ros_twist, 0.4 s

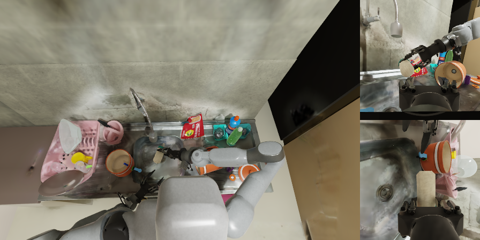R 399 95 253, 32 76 -57, 20 53 82, 48. L 254 105 257, 74 -67 -8, -65 -74 15, 72. Camera 31 -9 1378, 47 -3 -88, -4 -100 1

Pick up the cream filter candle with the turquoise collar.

right_twist: {linear: {x: 0.000, y: 0.000, z: 0.000}, angular: {x: 0.00, y: 0.00, z: 0.00}}
right_gripper: {position: 0.037}
left_twist: {linear: {x: 0.084, y: 0.060, z: -0.010}, angular: {x: -0.84, y: 0.35, z: 0.71}}
left_gripper: {position: 0.072}
